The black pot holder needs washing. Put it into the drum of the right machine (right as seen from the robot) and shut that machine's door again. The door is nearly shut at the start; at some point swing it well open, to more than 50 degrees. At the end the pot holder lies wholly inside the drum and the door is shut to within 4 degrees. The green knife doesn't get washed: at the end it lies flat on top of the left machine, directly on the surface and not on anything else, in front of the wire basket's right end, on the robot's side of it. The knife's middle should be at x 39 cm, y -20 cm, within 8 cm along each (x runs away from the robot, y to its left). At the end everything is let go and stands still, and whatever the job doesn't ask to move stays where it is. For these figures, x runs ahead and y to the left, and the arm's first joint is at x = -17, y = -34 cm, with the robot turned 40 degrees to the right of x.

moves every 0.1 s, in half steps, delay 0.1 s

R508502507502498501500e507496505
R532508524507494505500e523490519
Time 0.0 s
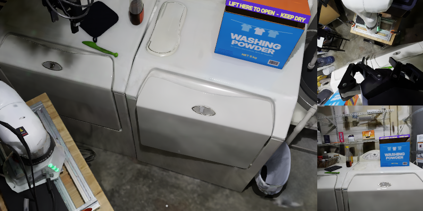C561 R429689414495596471423515562084e369629335

R569516550514488509500e550478539
R618530578520482516500e585468566
R667548598525478520500e620462592
R713570610529476521500e654466617
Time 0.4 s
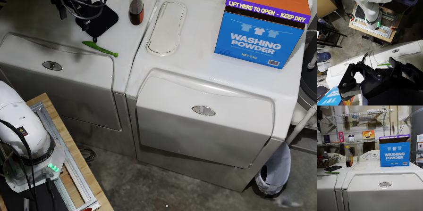C561 R437692421494597478419508558084e374628339

R755598608530474517500e683478631
R695576578521482514500e644488602
R711596565518482509500e654506604
R732616551520480503500e661524602
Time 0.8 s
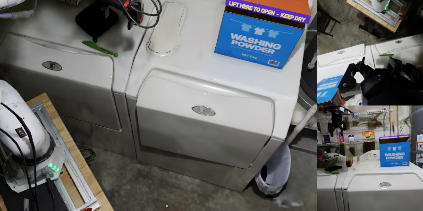C561 R469705433488599491414494550084e394624353

R679586539515484499500e621524577
R703618520514482497500e637540581
R718642503512480491500e645558582
R738666483511478487500e655574579
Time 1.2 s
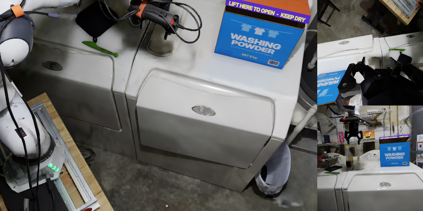C561 R498722436489599498410491542084e413628364

R679628479505484491500e621562558
R668630464503486491500e613570551
R649616464502484488500e597568543
R635602461500484487500e583564536
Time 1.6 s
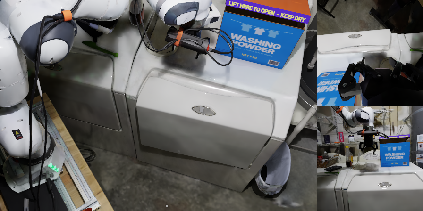C561 R525744430494600500407495535084e431636373

R603578469500488489500e565552527
R565546485500492494500e541536517
R539516499501494496500
R521498507
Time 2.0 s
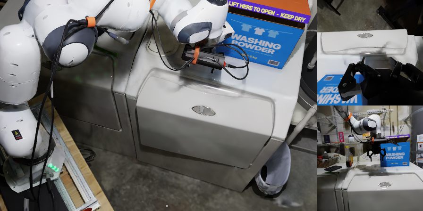C561 R538757425499600499405499531084e440643377

R515490505
R511492504
R509496503
R506498502
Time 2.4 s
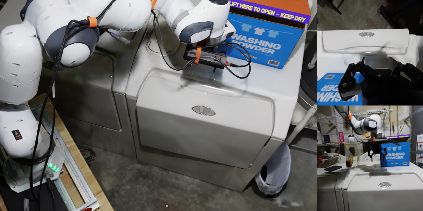C561 R540756425500600499405500530084e441644377

R504500499
hold
hold
hold
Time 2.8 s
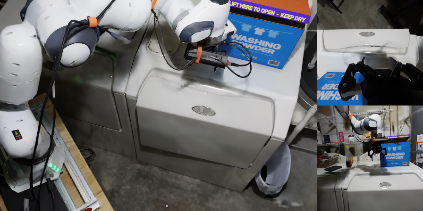C561 R540756426500600499404500529084e441644377

hold
hold
hold
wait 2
R498524499500500500472
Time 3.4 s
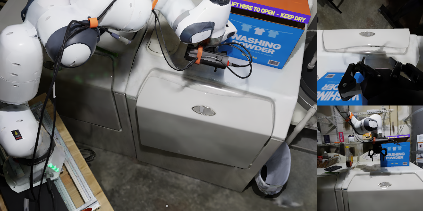C561 R540756426500600500404500529084e441644377

R498548499500500500472
R499568497500500500460
R497582497500500500460
R495584496501500498460
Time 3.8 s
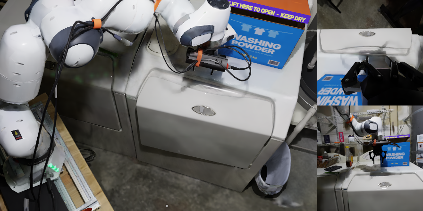C561 R541763425499600499404499529053e444647379

R493582495501500498460
R493574495501500498460
R492568497501500498466
R494564498503500499475
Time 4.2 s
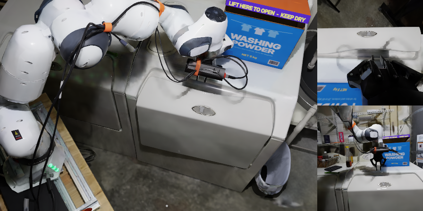C561 R541774425499600499404500529020e447651381

R494562500503500499485
R494560500503500499494
R493560502
R485542482
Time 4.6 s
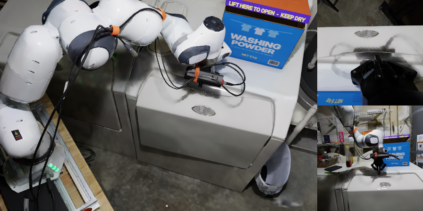C561 R541783424499600499404500530000e450655382

R477524464
R467508450
R461496443
R450488433
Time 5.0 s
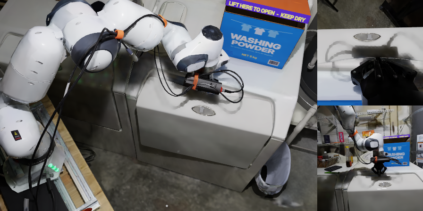C561 R540789420500600499404500530000e451656382

R440486423
R437484414
R436484411
R439482410
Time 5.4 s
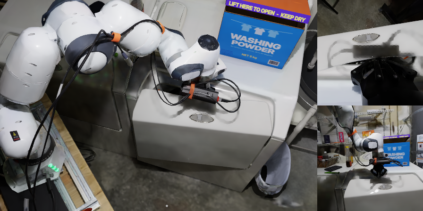C561 R536790411500600499404500530000e450652378

R441482409
R445482410
R449482412
R453482413
